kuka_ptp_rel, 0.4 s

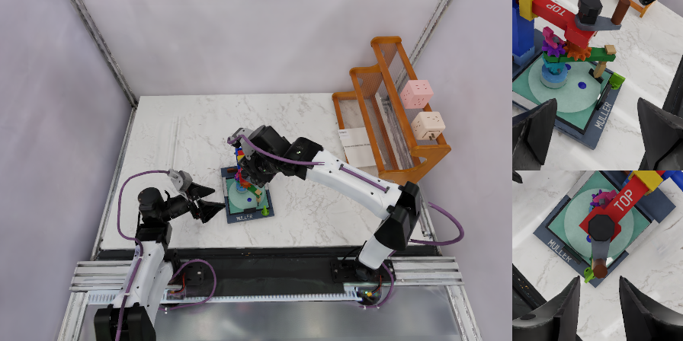R joints 54 96 93 -49 2 1, 246 31 211, 38 49 -79, 80 -60 1, 35. L joints 2 37 9 17 61 -8, 201 161 151, 51 -86 -9, -80 -51 32, 75. Camera -167 28 953, 50 0 -87, -1 -100 -1

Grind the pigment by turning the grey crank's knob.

R: PTP_REL {A1 0.11, A2 0.10, A3 0.26, A4 -0.25, A5 0.15, A6 0.08}
R: GRIP(35.9)
L: GRIP(75.4)
